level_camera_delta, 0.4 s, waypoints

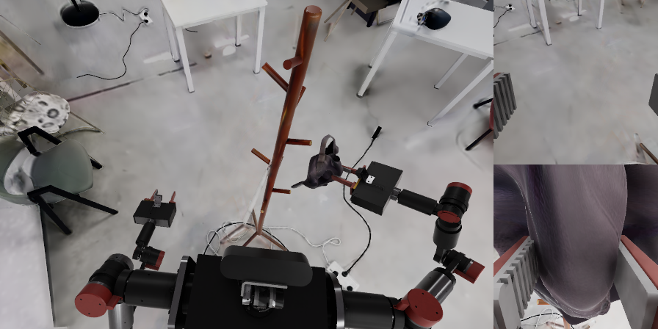R 309 735 388, -74 35 57, 60 -3 80, 36. L -326 1074 455, 9 40 91, 99 2 -10, 70. Camera 2012, 2 87 49, 100 -3 0

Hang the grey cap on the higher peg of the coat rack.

R489479504501499500491 L500500500500500500500
